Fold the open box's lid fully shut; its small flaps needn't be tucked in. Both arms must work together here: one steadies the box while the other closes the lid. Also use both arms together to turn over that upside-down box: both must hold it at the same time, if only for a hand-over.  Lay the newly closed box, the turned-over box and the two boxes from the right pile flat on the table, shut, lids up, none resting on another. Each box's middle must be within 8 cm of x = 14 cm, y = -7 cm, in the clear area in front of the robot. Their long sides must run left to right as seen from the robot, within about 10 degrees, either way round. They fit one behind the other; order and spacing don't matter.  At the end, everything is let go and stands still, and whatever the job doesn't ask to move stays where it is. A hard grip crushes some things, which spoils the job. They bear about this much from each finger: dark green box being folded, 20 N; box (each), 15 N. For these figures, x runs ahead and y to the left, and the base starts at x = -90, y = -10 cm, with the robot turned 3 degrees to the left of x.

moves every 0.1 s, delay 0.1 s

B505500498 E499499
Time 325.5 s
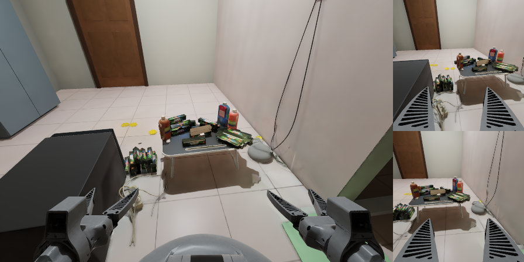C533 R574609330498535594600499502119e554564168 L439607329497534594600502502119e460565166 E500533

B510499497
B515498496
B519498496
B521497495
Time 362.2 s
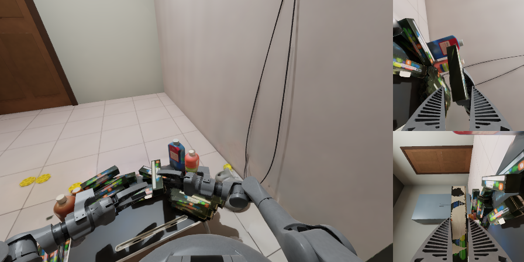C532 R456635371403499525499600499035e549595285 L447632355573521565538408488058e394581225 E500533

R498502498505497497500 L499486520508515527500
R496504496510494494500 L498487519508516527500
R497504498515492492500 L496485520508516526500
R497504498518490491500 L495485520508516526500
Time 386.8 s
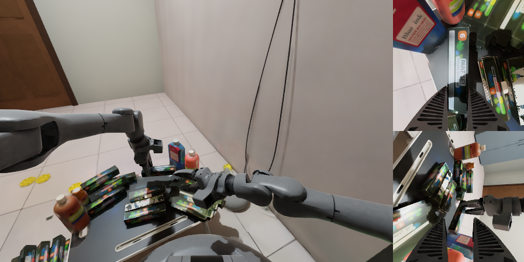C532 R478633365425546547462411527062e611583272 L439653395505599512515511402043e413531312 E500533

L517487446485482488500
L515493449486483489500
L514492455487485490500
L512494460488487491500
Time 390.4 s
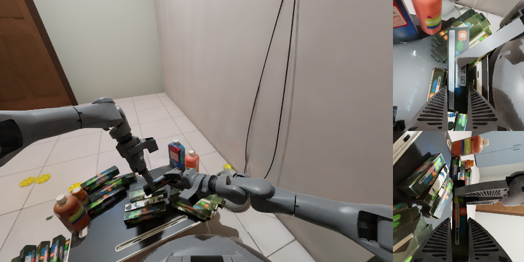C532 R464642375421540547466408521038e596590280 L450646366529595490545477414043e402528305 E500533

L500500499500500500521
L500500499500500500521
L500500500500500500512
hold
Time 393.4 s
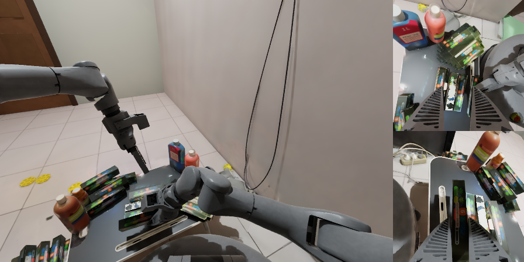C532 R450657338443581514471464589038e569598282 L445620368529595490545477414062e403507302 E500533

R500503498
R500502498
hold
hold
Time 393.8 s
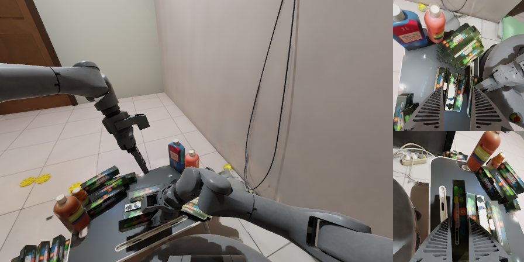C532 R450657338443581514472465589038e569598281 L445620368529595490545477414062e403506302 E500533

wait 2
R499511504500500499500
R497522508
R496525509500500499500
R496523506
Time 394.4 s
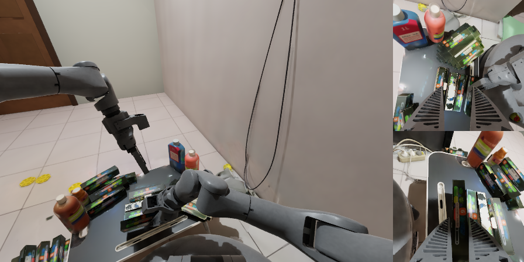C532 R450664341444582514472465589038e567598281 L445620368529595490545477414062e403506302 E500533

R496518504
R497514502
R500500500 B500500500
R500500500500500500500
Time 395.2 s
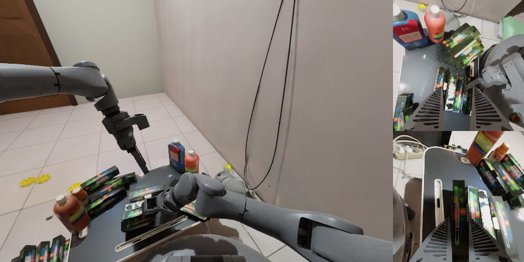C532 R448666342444581515472464589038e566599281 L445620368529595490545477414062e403506302 E500533

hold
R503501495500500498500
R503501491500500496500
R501504495500500497500
R499505502
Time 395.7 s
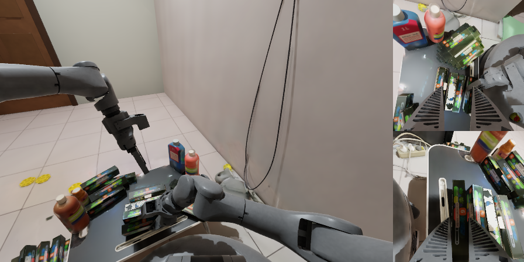C532 R449668339447583514471466589038e565599280 L445620368529595490545477414062e403506302 E500533

R499505508
R497502511
R497499507501500500514
R498497503501500500511
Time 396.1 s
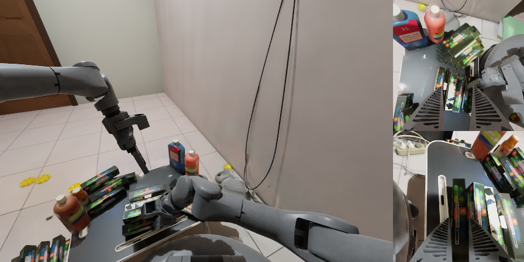C532 R449670341447584515471466589043e564599281 L445620368529595490545477414062e403506302 E500533

R499497502501500501506
R499498503
R499498503
R499498502
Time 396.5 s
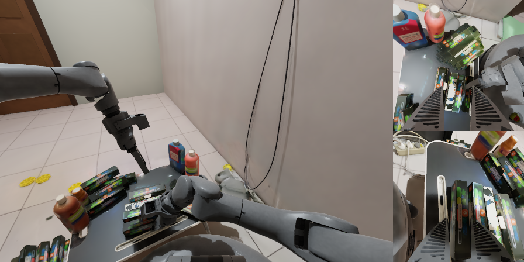C532 R449670341447584515471465589049e564599281 L445620368529595490545477414062e403506302 E500533

R499498502
R499498502
hold
R503488497
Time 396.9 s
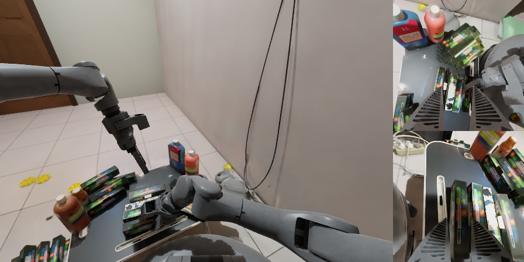C532 R449669341447583515471465589049e565598281 L445620368529595490545477414062e403506302 E500533

R507478494
R514470496
R518465500
R520466502
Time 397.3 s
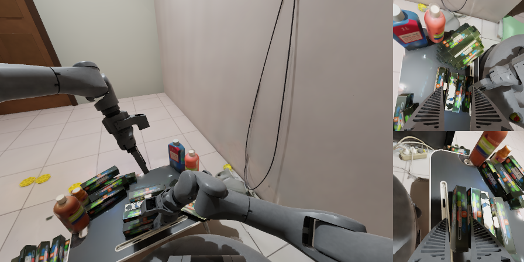C532 R453658338446583514471465589049e569597282 L445620368529595490545477414062e403506302 E500533

R520470504
R519475505
R517478505
R514483504e513487515
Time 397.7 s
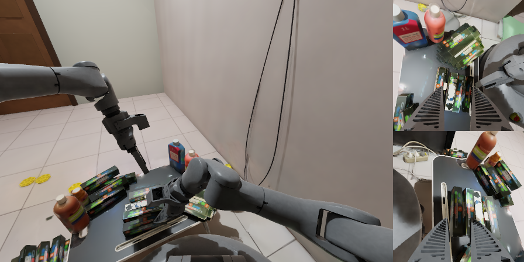C532 R459648339446583515471465589049e575594286 L445620368529595490545477414062e403506302 E500533

R511486503e513487515
R508492505
R504497503
hold
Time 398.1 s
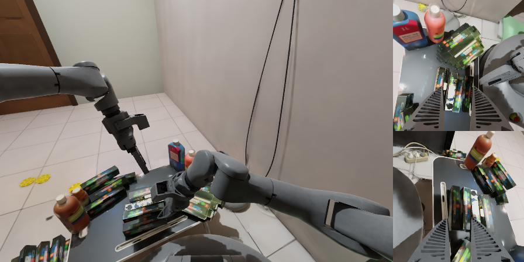C532 R462644340446583515471465589049e578592289 L445620368529595490545477414062e403506302 E500533

hold
hold
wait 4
R494512493500500500495
R488524486500500501495
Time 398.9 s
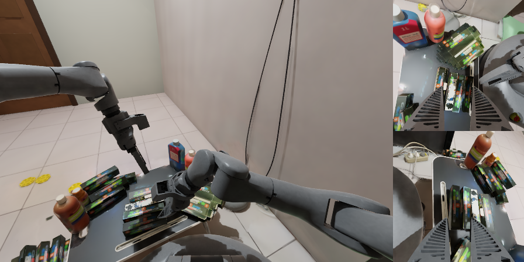C532 R461645339446583515471465589047e578593287 L445620368529595490545477414062e403506302 E500533

R483535480500500503495
R480541477501499503495
R479542479500499503495
R479538485500500502495
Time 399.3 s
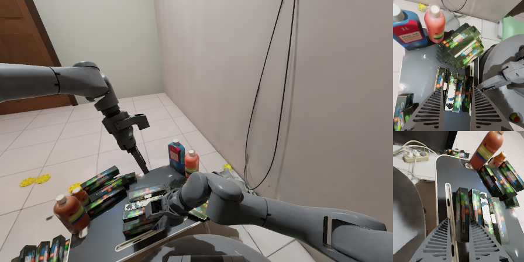C532 R454659332443581516472463588038e575598280 L445620368529595490545477414062e403506302 E500533

R481533492500500501495
R481527498500499501495
R484521502500499501495
R486517500500500500495
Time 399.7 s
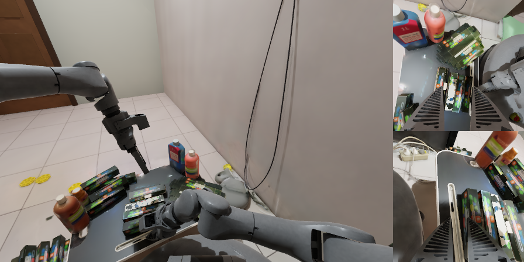C532 R448670332443580517472462588030e570600276 L445620368529595490545477414062e403506302 E500533

R490510501499500500495
R493504504499499500495
R496500507500500501495
R496498509501500501495
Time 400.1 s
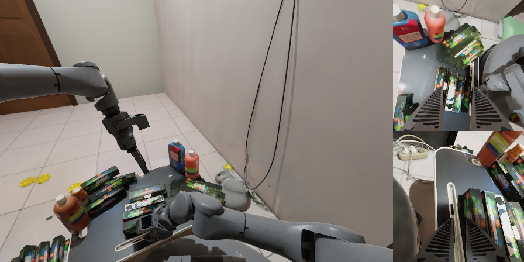C532 R445673333443581516472463589022e567601277 L445620368529595490545477414062e403506302 E500533

R496499509500500500495
R496499510500500500495
R504488502500500501495
R512478493500499501495
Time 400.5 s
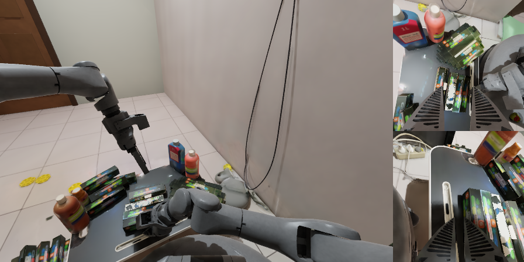C532 R445671335442580516472462588014e567600278 L445620368529595490545477414062e403506302 E500533

R521470493500500500495
R526465497500501500495
R525463502
R523466502
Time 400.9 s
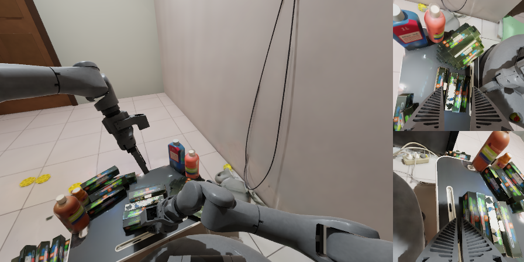C532 R453658331442580515472463589004e575598279 L445620368529595490545477414062e403506302 E500533

R519471503
R516475504
R513480503
R510483502
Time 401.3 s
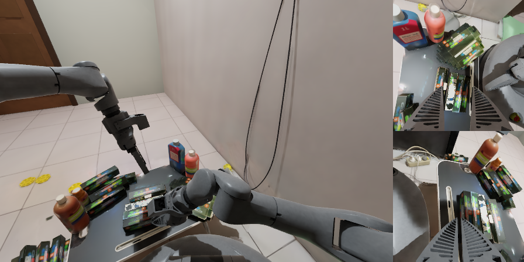C532 R459648332442580516472463589004e580596281 L445620368529595490545477414062e403506302 E500533

R506491502
R502496502
hold
hold
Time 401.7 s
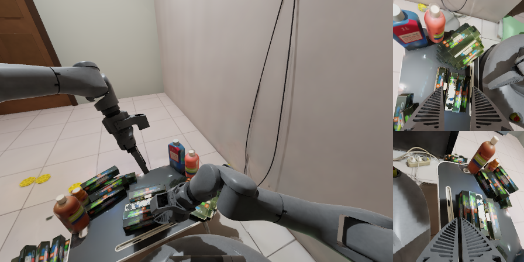C532 R461646332442580516472463589004e582595282 L445620368529595490545477414062e403506302 E500533

hold
hold
hold
hold
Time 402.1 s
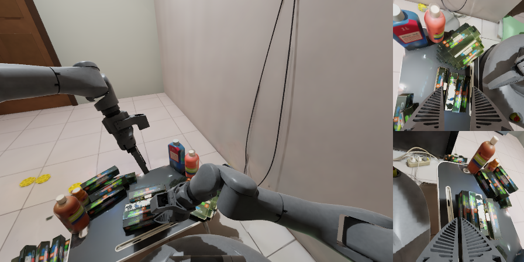C532 R461646332442580516473463589004e582595282 L445620368529595490545477414062e403506302 E500533

hold
hold
hold
hold
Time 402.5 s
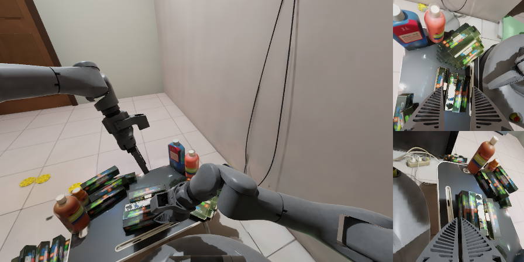C532 R461646332442580516473463589004e582595282 L445620368529595490545477414062e403506302 E500533

hold
hold
hold
hold
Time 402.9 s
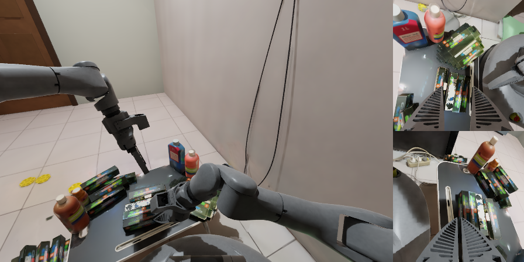C532 R461646332442580516473463589004e582595282 L445620368529595490545477414062e403506302 E500533

done
